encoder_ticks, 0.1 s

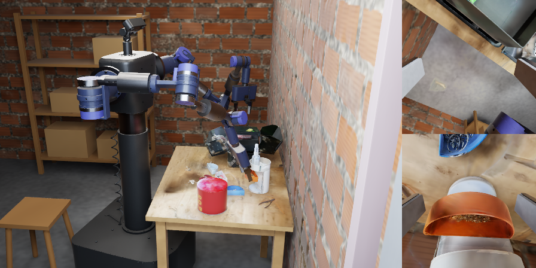R joints 0 83 -26 -64 88 48 -137, 569 -33 92, 29 21 -93, -58 82 1, 88. L joints 45 62 -80 -110 -56 145 -10, 415 482 236, -5 0 -100, -66 -75 3, 90. Camera 934 -1680 909, -32 88 -34, 94 34 0
2053,2994,1749,1317,3050,2594,493,88,2563,2754,1135,800,1411,3697,1936,90

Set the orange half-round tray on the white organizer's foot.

2047,2987,1754,1318,3049,2578,440,86,2563,2754,1135,800,1411,3697,1936,90
